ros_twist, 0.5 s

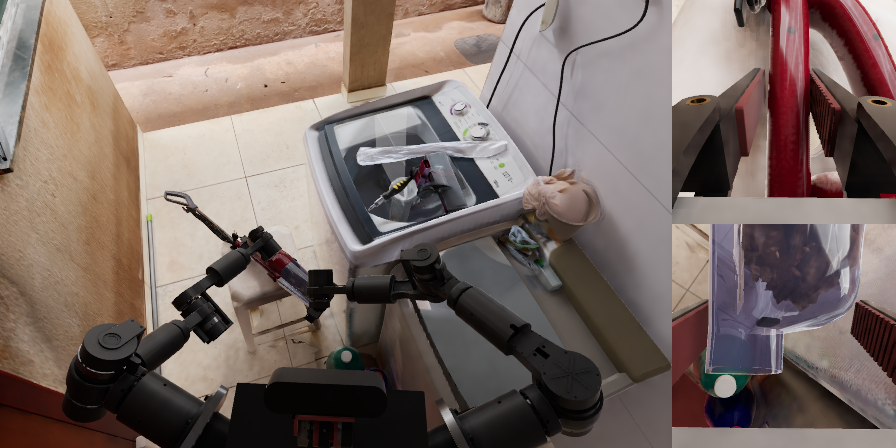R 442 63 -316, 42 4 -91, 77 -55 33, 86. L 665 372 -382, 31 27 -91, 76 -65 7, 30. Camera -136 -19 1014, 57 3 -82, 5 -100 0

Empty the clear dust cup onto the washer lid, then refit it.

right_twist: {linear: {x: 0.003, y: 0.008, z: -0.001}, angular: {x: 0.00, y: 0.00, z: 0.00}}
right_gripper: {position: 0.086}
left_twist: {linear: {x: 0.000, y: 0.000, z: 0.000}, angular: {x: 0.00, y: 0.00, z: 0.00}}
left_gripper: {position: 0.000}
